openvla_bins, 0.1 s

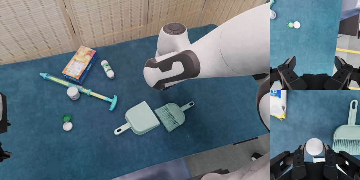R 119 -28 858, 0 48 87, 50 76 -42, 36. L -360 139 531, 2 48 88, 33 82 -46, 85. Camera 840, 0 -49 -87

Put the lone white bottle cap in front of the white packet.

138 122 131 128 128 128 37 128 128 128 128 128 128 255
